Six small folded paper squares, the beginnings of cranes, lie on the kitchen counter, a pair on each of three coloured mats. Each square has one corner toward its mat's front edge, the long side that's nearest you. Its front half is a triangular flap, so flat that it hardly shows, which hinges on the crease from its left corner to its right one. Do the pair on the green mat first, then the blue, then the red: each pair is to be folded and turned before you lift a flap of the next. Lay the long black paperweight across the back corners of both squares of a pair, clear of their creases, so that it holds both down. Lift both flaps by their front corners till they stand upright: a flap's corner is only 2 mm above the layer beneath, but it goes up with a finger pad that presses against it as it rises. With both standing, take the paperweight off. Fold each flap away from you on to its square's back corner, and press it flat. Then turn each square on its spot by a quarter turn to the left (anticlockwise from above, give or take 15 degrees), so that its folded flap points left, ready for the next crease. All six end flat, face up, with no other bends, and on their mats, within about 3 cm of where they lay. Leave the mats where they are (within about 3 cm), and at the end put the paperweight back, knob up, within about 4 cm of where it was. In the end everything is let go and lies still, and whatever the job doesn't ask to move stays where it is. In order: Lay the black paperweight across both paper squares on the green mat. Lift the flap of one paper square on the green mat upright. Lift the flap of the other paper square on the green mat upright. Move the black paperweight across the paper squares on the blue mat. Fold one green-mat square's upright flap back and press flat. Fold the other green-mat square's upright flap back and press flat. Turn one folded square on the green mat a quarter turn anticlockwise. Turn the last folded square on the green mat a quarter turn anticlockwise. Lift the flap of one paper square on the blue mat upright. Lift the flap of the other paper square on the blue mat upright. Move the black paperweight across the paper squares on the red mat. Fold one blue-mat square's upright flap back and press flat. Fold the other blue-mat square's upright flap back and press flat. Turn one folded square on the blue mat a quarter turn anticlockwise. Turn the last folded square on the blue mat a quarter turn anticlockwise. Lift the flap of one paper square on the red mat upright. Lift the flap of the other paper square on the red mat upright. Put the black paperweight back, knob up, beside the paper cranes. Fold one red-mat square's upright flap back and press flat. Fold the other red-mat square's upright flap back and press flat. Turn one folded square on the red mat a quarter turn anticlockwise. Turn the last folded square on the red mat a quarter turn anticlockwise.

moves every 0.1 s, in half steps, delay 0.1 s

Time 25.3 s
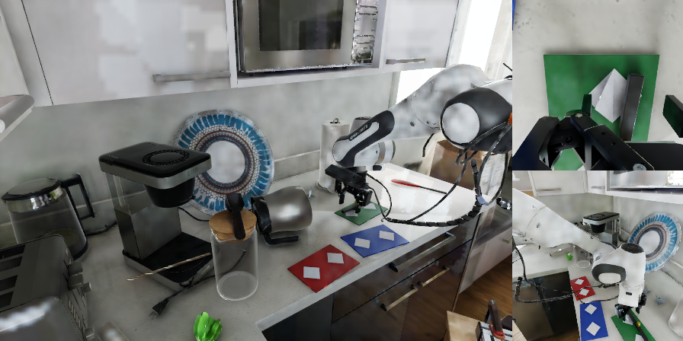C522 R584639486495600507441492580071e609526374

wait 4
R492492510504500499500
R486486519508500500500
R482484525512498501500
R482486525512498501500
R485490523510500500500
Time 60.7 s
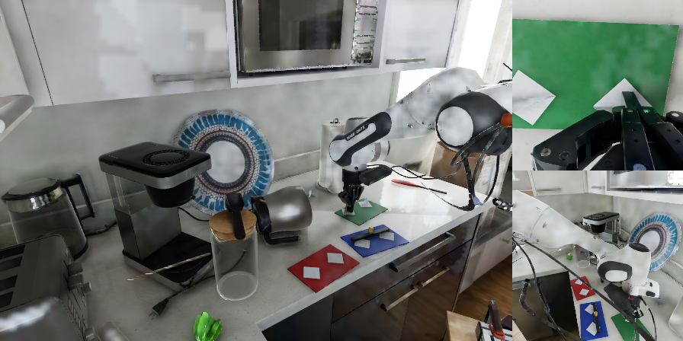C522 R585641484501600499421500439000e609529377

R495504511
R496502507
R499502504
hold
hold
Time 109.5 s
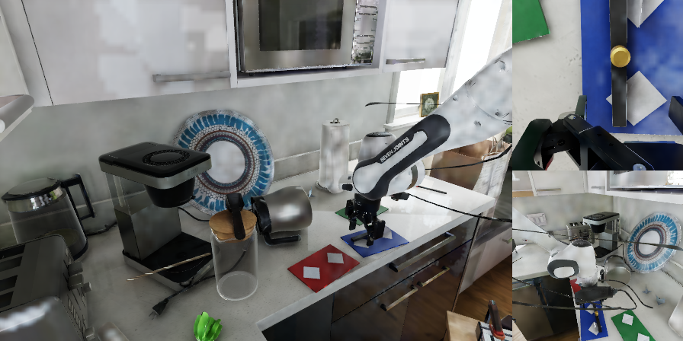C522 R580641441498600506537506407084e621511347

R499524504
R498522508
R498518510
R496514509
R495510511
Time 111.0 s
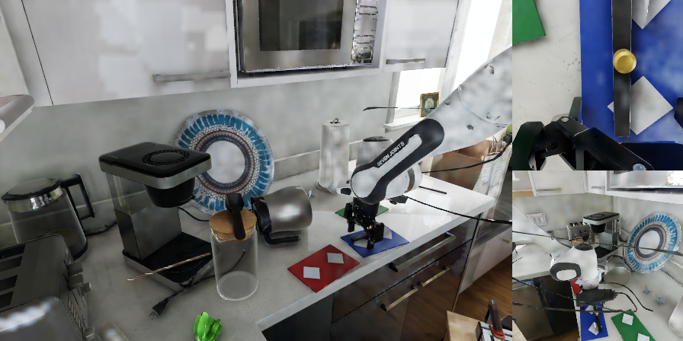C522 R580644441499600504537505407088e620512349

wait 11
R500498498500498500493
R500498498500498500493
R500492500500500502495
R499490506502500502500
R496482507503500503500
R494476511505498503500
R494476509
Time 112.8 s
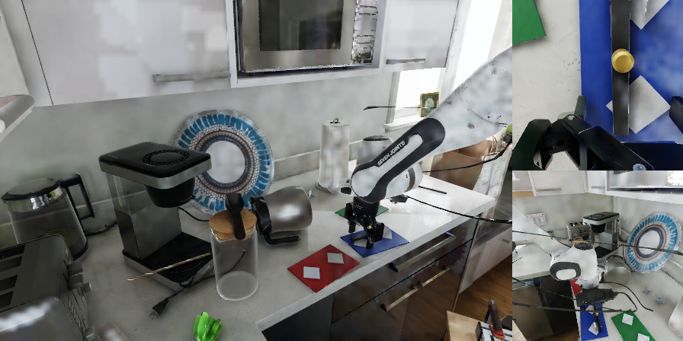C522 R580644441499600505537505407081e620512349

R496482507
R497488505
R497494503
R500496502
R500496502
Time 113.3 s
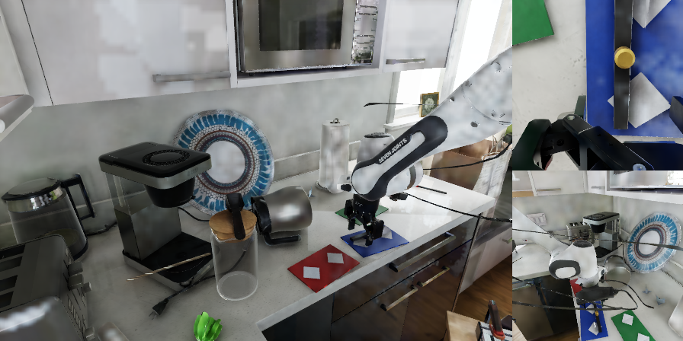C522 R580641442498600506537506407081e621511348

R500496502
R500496502
hold
hold
hold
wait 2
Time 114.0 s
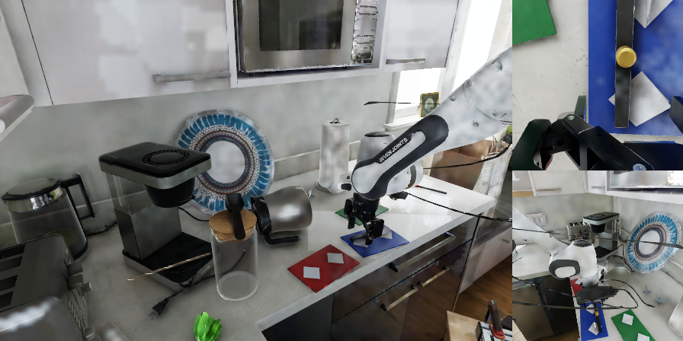C522 R580641442498600507537507408081e621511347

hold
R498504500500502502507
R498508500500502502507
R499514496498502500505
R502518492496500499500
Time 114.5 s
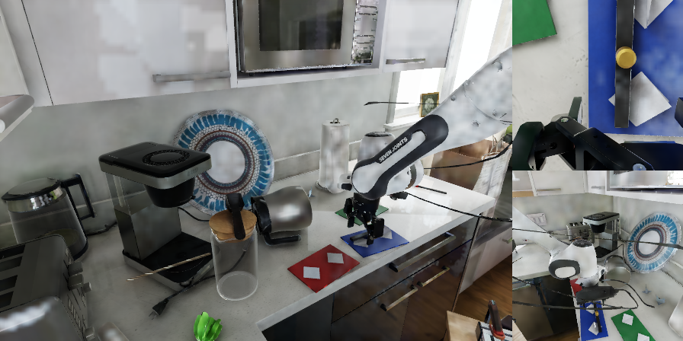C522 R580641442497600506537507407088e621511347

R501518494
R501518494
R500514498
R498512498
R498512498
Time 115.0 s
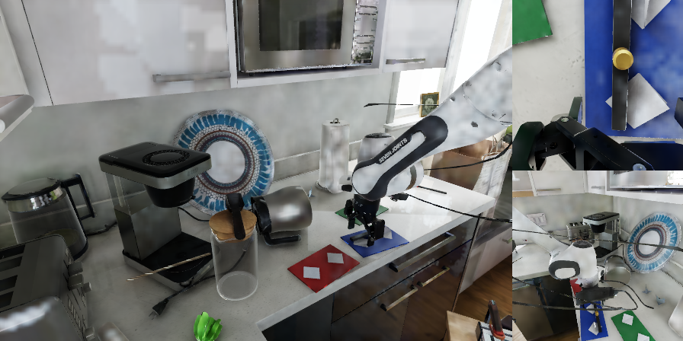C522 R580642442498600506537506407088e621511348

R498512498
R498510500
R498508500
R498504502
R497500503
R497498503
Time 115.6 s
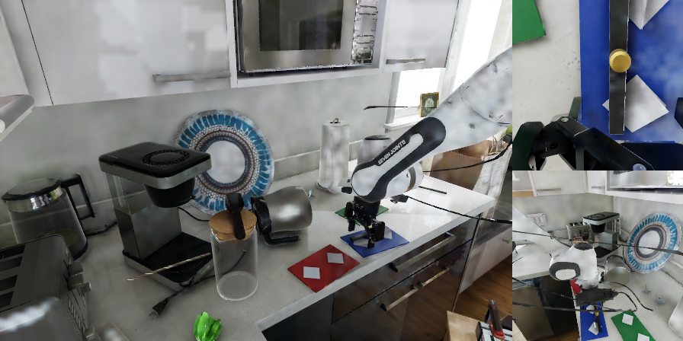C522 R580643441498600504537505407088e620512349

R497496503
R497496503
R497498503
R498498502
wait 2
R498498502500500500484
R498498500500500500484
R497490503502500500488
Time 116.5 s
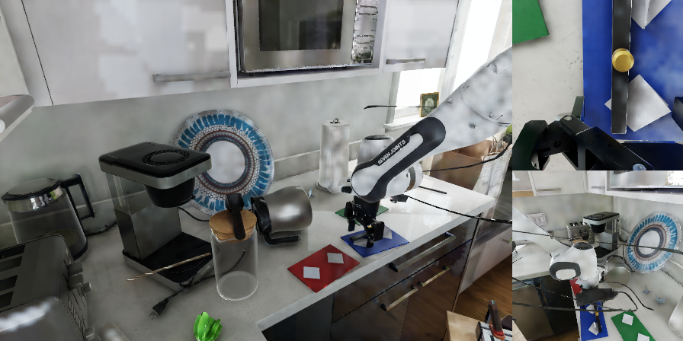C522 R580643442498600505537505407079e620512349

R496482507
R496478509506500501500
R495474511506502501500
R499478506
R500484502
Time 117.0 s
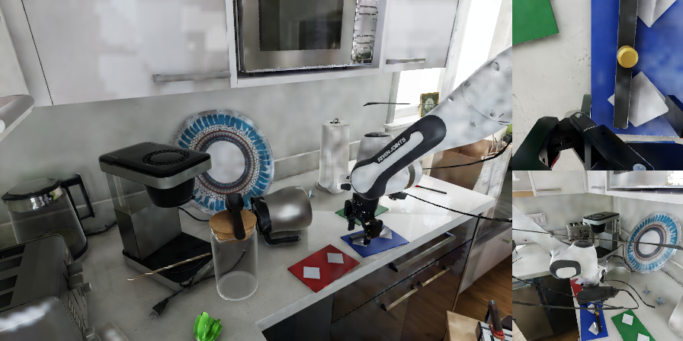C522 R579641443497600506537507408072e621511348

R502490498
R503494497
R503494497
R503494497
R503494497
R503496497
R503498495
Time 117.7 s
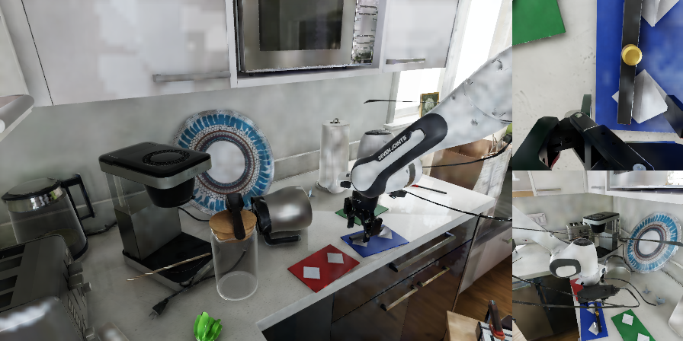C522 R579639444497600508537508408072e621511347

R503500495
R503502495
R506502493
R505502495
R505500497
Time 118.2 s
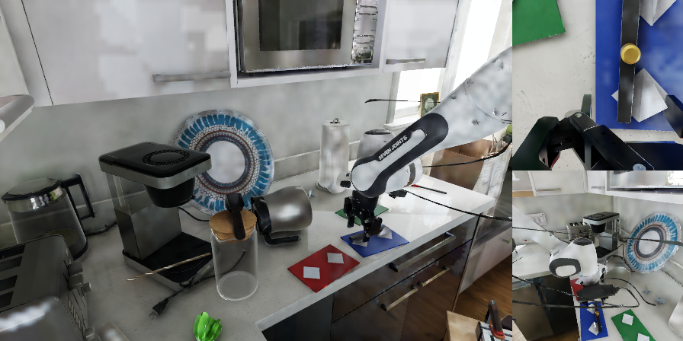C522 R579639444497600508536508407072e621511347

hold
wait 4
R498494508503500503500
R494488517507500504500
R493486523509500504500
R492488525511500505500
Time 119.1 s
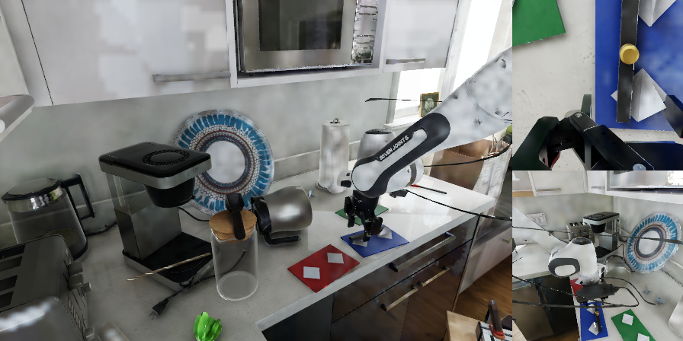C522 R579638444497600509537510407072e621511346

R492490525511500505500
R492492525509500504500
R493494523509500504500
R496498518507500504500
R497500514
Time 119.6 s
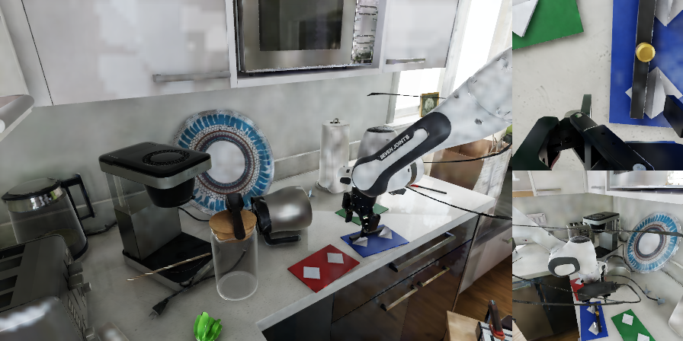C522 R577636447494599514536515408072e621511346

R500502510
R500502508
R500502508
R501504506
R499504504
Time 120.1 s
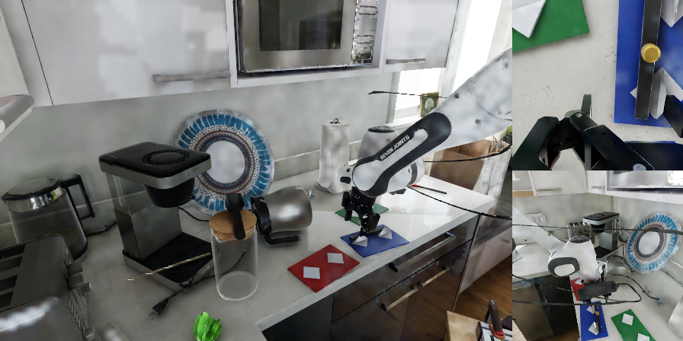C522 R577636448494599516536517408072e621511346

R500504502
hold
hold
hold
hold
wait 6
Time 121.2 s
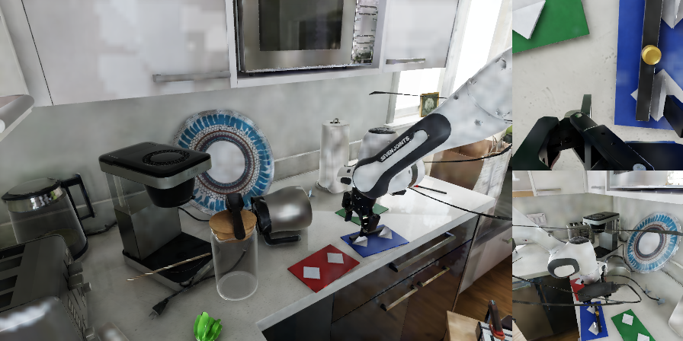C522 R577636448494598516536517408072e621511346

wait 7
R501498496
R502498490
R514498493494500499500
R524498493491500496500
R552502495481500492500
R574506500472500488500
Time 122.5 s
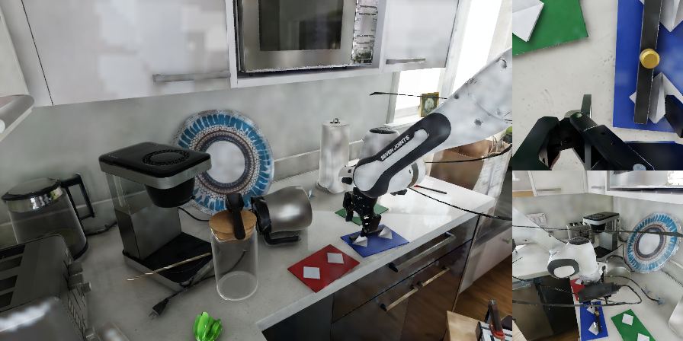C522 R579637448494599514536516408072e622511347

R571508503472500488500
R562510507475500491500
R536510506483500494500
R516508501489500495500
R505504497493500496500
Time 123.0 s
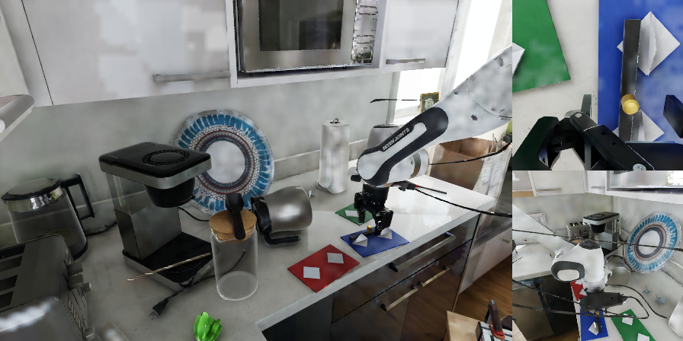C522 R590638449499600503537503407072e622512350

R503500495494500499500
R504496493
R504496493
R503496495
R503496497
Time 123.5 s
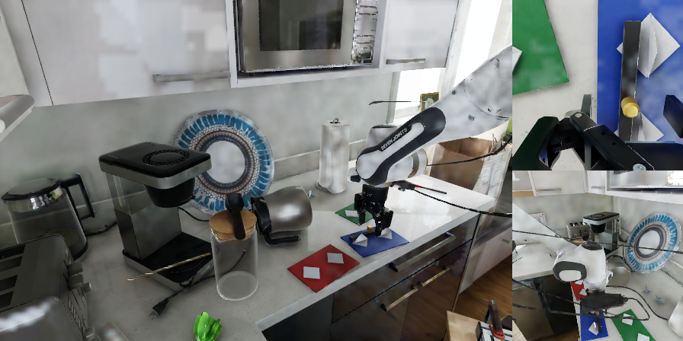C522 R590639449499600501537501407072e622512351

hold
hold
hold
hold
R500500498500500500460
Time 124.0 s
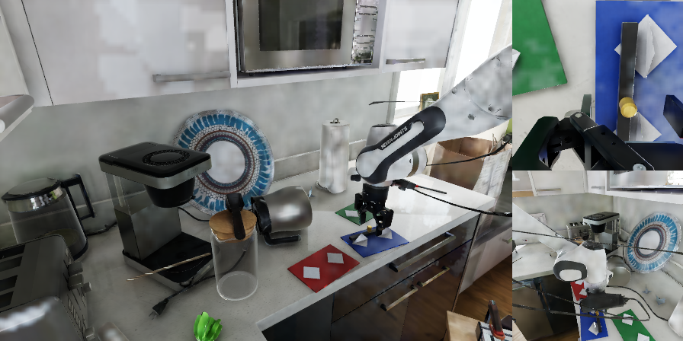C522 R590638449500600500537500407072e622512351

R500500498500500500460
R500500498500500500460
R500500498500500500460
R500500498500500500460
R500500498500500500462
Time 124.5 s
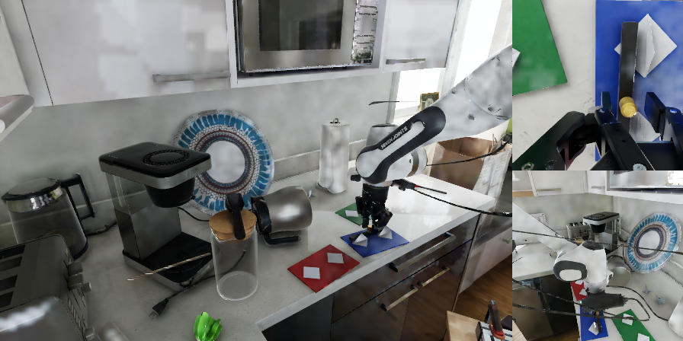C522 R590638449500600500537500407033e622512351

R500500498500500500472
R500500498500500500482
R500488500500500500485
R500474502500500500485
R498444508500500500485
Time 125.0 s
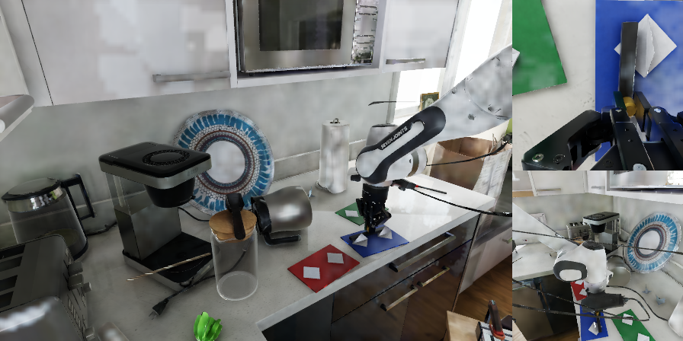C522 R590638449500600499537500407016e622512351

R495414513
R490408510
R485416503504498501490
R462444479502494498490
R439466460502490498490
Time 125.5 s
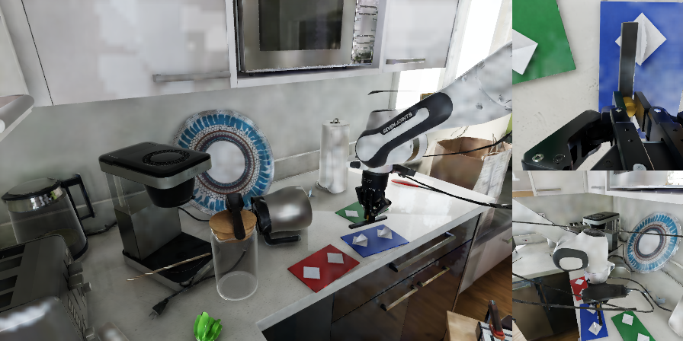C522 R589627449499600499538499407016e623511347

R405482436502486498490
R383490419502484498490
R371494404502484498490
R369494398502486498490
R371494398502486498490
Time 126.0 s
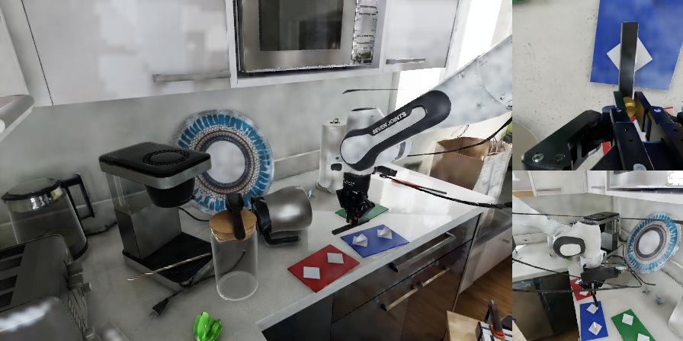C522 R569625438500600498549499413016e621510343

R372494400504486499490
R388508412504488501490
R404520424504492501490
R435526451504496501490
R457530474
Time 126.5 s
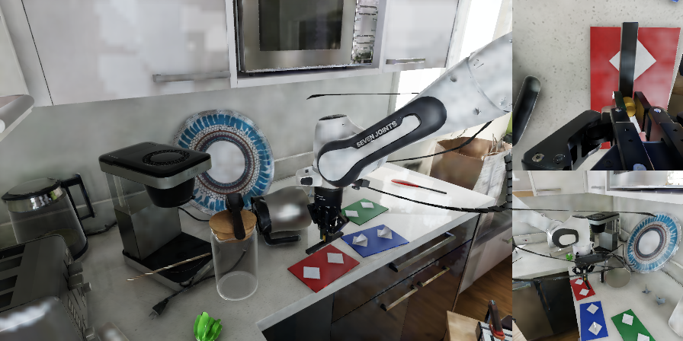C522 R546626420501600498559498420016e618510340

R477524495
R489516506505504503490
R492510508505506503490
R492504508505506503490
R494502509506506501490
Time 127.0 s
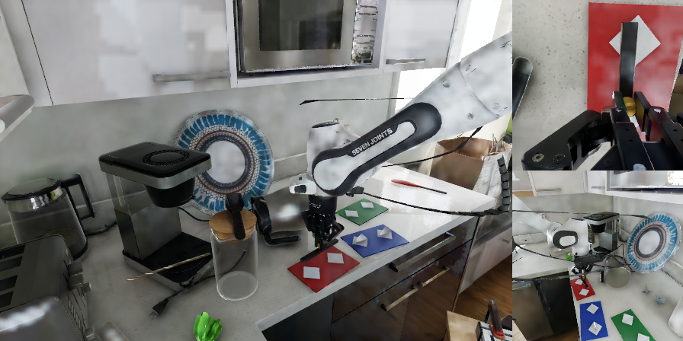C522 R543629417501600497561497420016e617510341

R494502509506506501490
R494504507506504501490
R497504503
hold
hold
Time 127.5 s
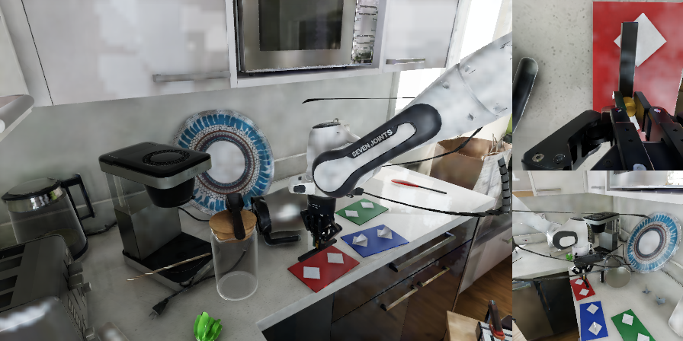C522 R542629417500600499559500419016e617510341

hold
hold
hold
hold
hold
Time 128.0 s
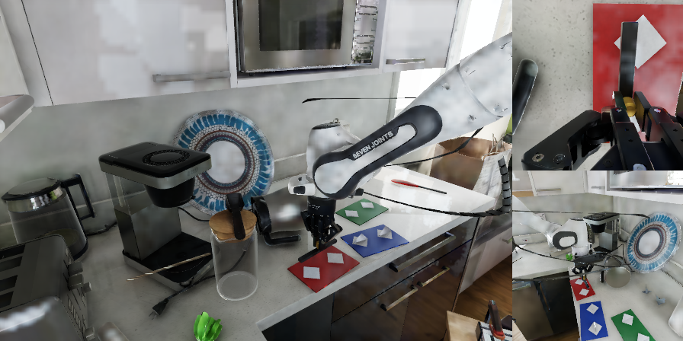C522 R542629418500600500559500419016e616510341

hold
R502510502
R502522502
R502522502
R502528502
R502528502
R501526504
R502520502
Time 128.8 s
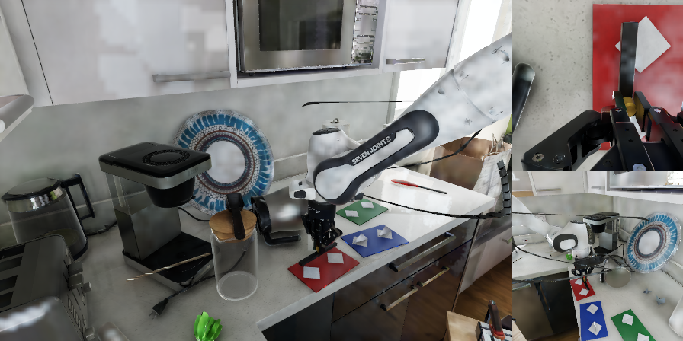C522 R543633418500600500559500419016e616511342

R500518502
R500518502
R500516502
R500516502
R500516502
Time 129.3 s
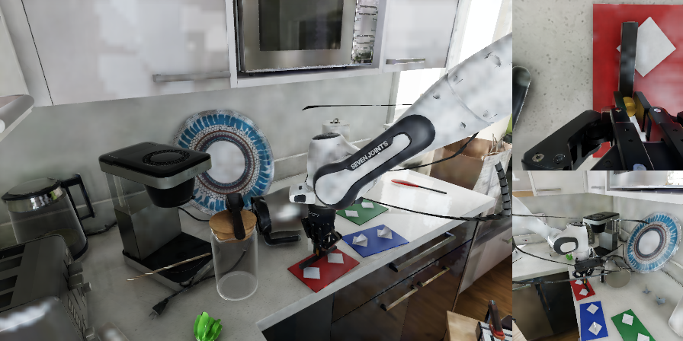C522 R543636418500600500559500419016e615511343

R500514502
R500510500
R500506500
hold
hold
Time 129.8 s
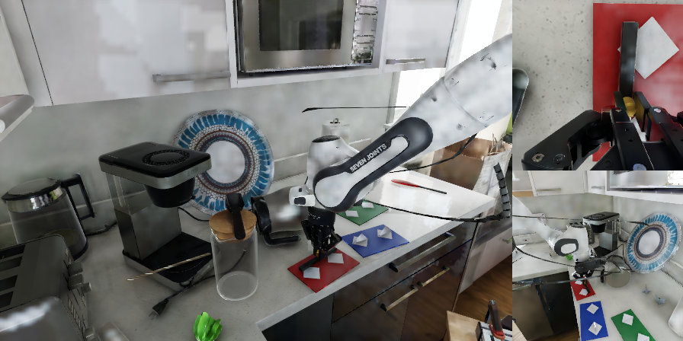C522 R543637418500600500559500419016e614512344

hold
R500502500500500500525
R500502500500500500525
R500482500500500500524
R500462500498500500514
R504448501498504500505
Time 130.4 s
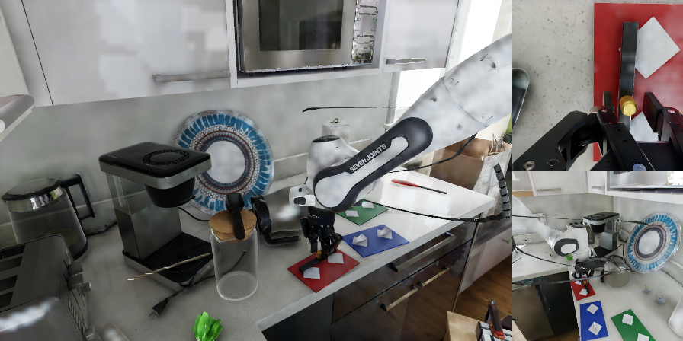C522 R542637418500600501559501419038e614511344

R508440500498508500500
R527450506496534499500
R546466512496558499500
R573480524494590499500
R596490531494616499500
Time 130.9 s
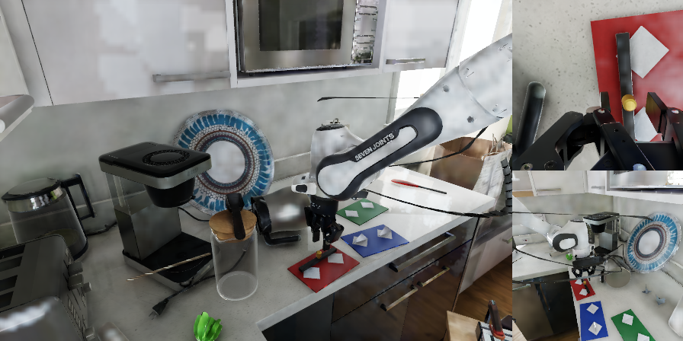C522 R545630422499600502543503410041e617510341

R611496535494632501500
R617496534494640501500
R618494532496642501500
R614492531496644501500
R606492529496638501500
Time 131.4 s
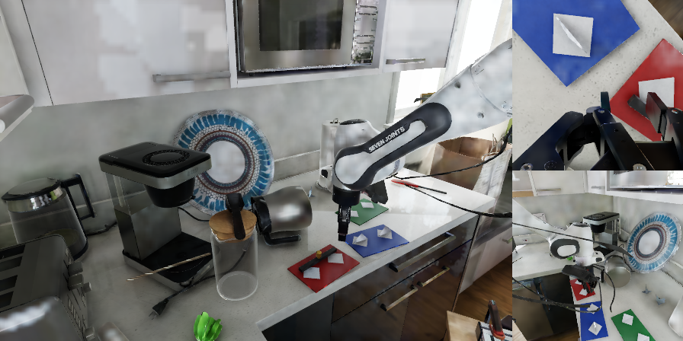C522 R564630432500600502461502408041e621510341

R603492527496632501500
R580498518496604501500
R562502507496580501500
R536508496496548501500
R517512489496526501500
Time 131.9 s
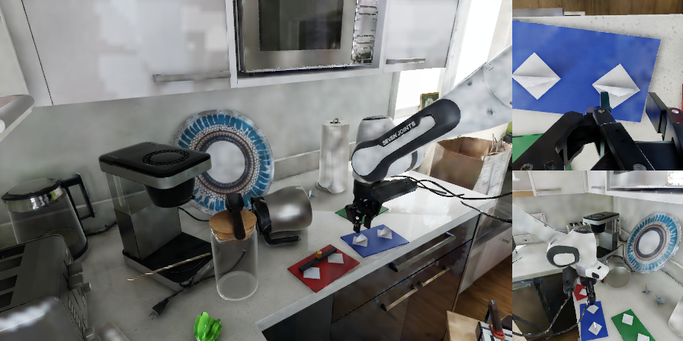C522 R580630438500600501410501456041e623510341

R506510489498512502500
R502506490498506502500
R502504492
R502502492
R502502492
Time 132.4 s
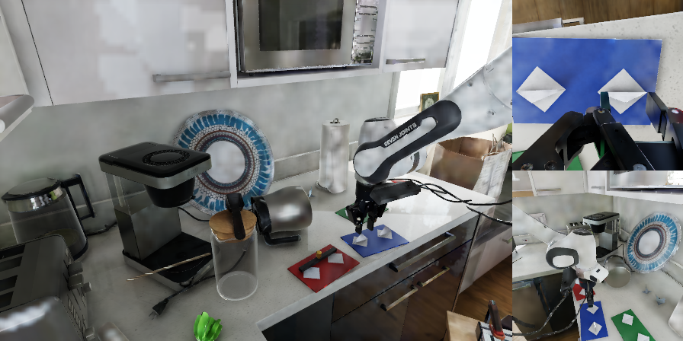C522 R581631438500600501407501463041e624510341

R502502492
R502502492
R501500494
R499500496
hold
hold
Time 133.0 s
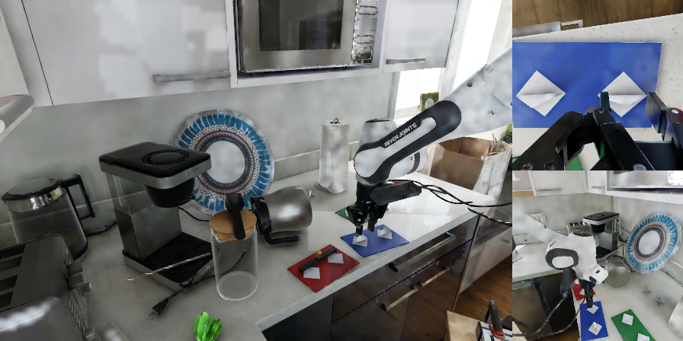C522 R582632437500600500407500464041e624510341

hold
hold
hold
hold
R500500500500498500460
R500504502500498500460
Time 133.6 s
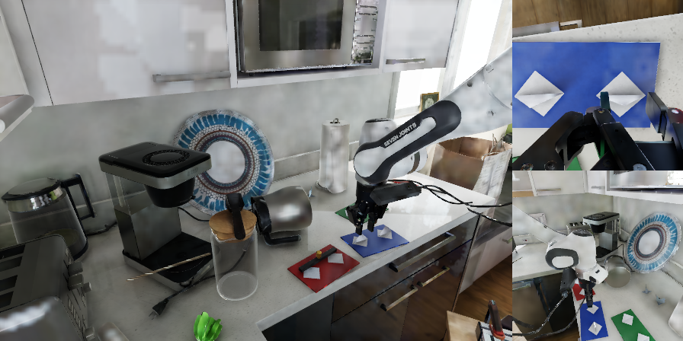C522 R581632437500600500407500464039e624509341

R499508504500498500464
R499510506500498500474
R495514513500498500483
R491518521500498500493
R487522530
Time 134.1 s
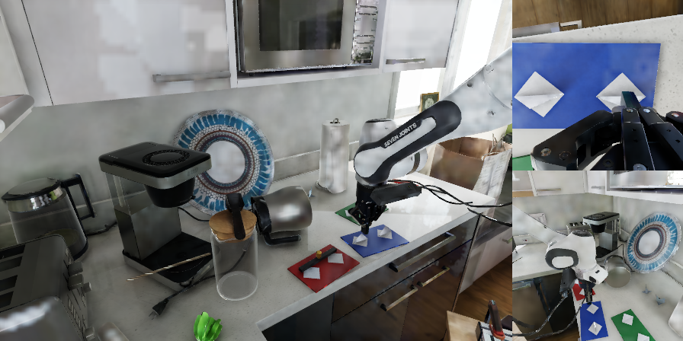C522 R581632437500600500407500463000e623510341

R486526538
R482528543
R481528549
R481532549
R482536543
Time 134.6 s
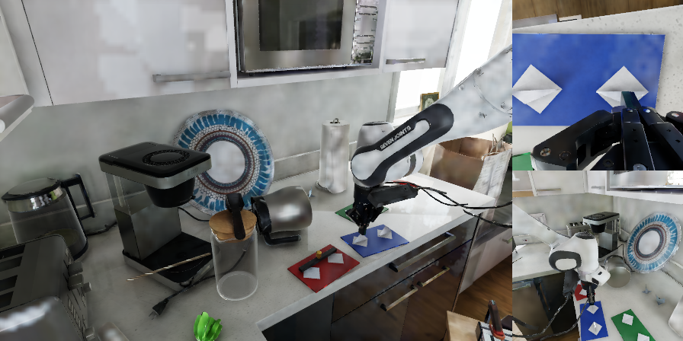C522 R580634440500600500407500463000e622510345

R486536536
R491538525
R495540515
R498540510
R499534506
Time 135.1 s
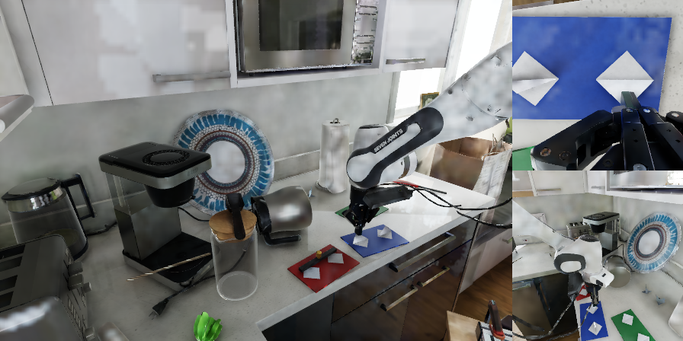C522 R579638443500600500407500463000e620512349

R499526504
R500518502
R500514502
R499512504
R499510506
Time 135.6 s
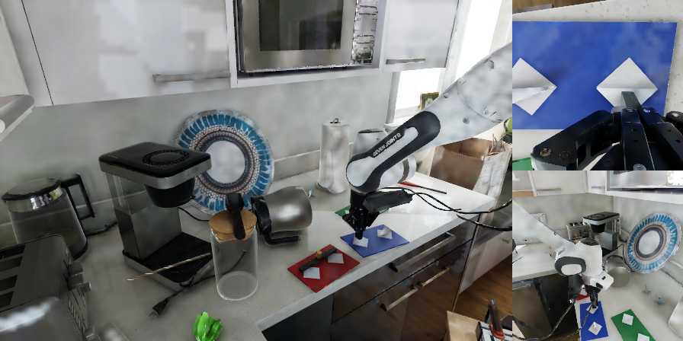C522 R579640442500600499407500463000e620512350

R499508506
R498508508
R499508506
R499508506
R499506504
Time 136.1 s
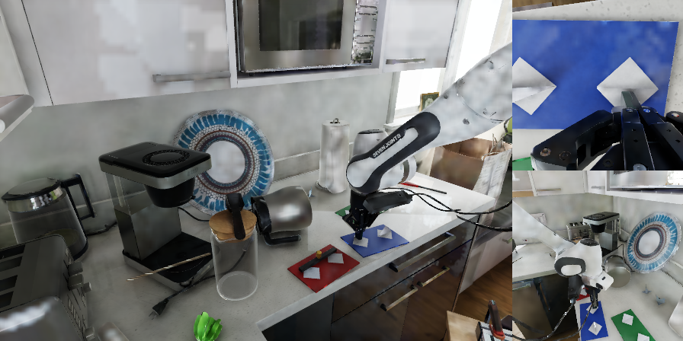C522 R579641442500600500407500463000e620512350

R499504504
hold
hold
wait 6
R500492502
R500482500
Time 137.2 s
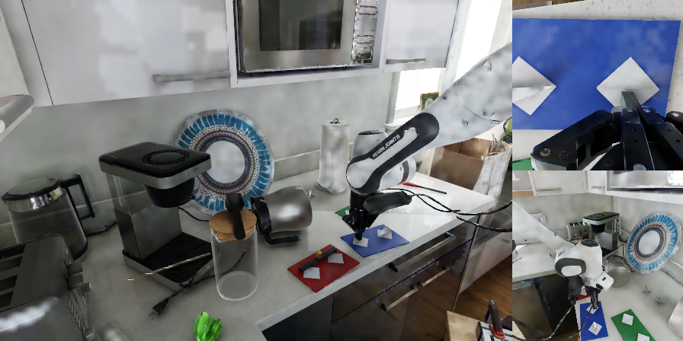C522 R579641443500600500407500463000e619512351

R500468498
R499452496
R506440493
R515430489
R549434490498496500500
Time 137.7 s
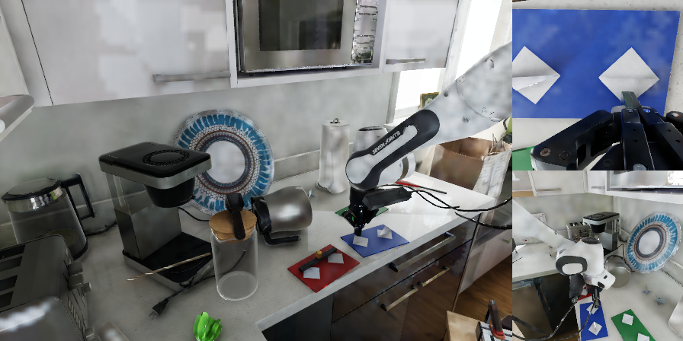C522 R579638445499600501407500463000e620512350

R582444491
R616460493498494498500
R639474493497492497500
R622484486497492497500
R598490481497494497500
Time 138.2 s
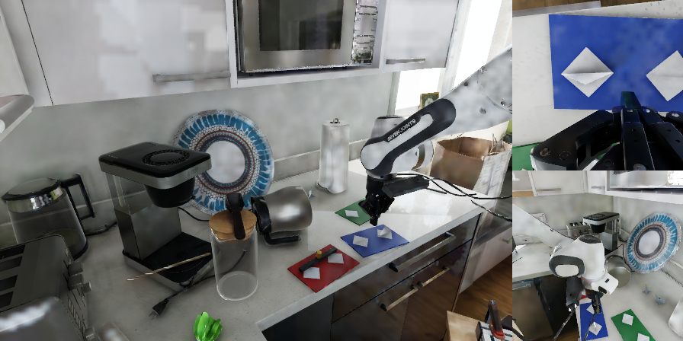C522 R595632449499600501408500460000e624511347

R555492473
R525494471
R509490469
R504488472
R504486474
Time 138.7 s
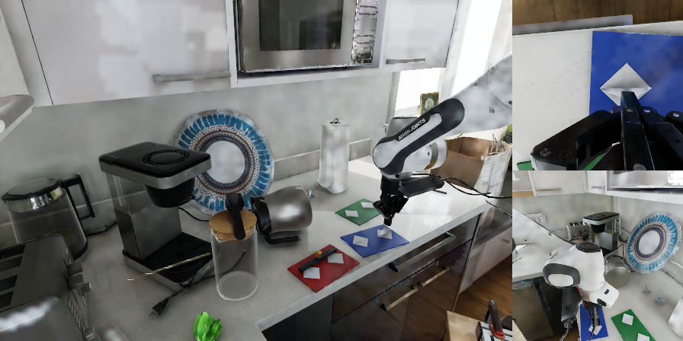C522 R604633449500600500409500459000e626510346

R504486474
R504486474
R503486476
R504488480
R505492489
R505498495
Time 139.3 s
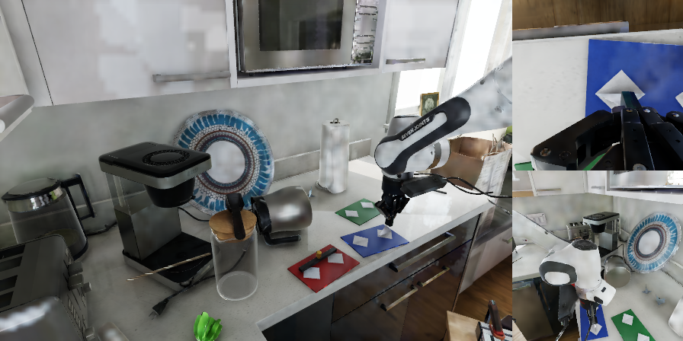C522 R604632446500600500409500457000e627510344

hold
R502504502
R499504504
R499504506
R497504505
R499504506
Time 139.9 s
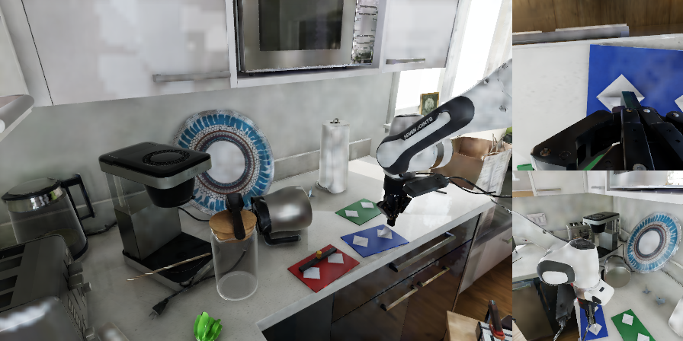C522 R605631445500600500409500458000e627509342

R499504506
R499502506
R499502506
R499500506
R499500506
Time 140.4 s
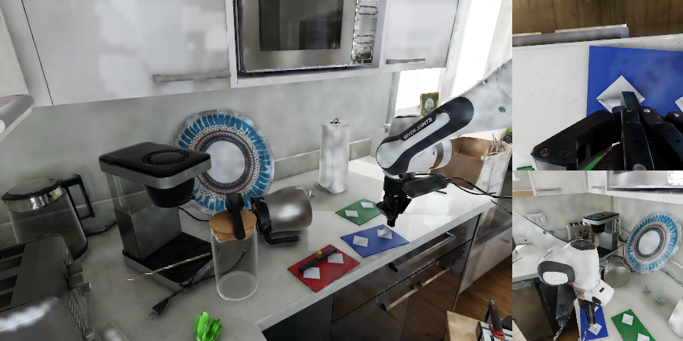C522 R605632445501600499409500458000e627510343

R498498508
R499498506
R499498504
hold
hold
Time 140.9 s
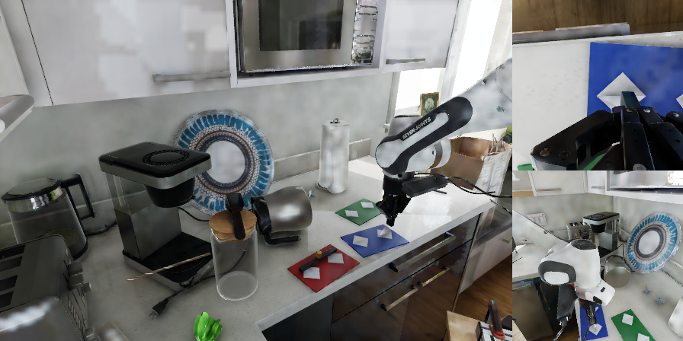C522 R605631446501600500409500458000e627510344

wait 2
R497506505
R494512511
R490516516
R487520524
R484520527
R481518531
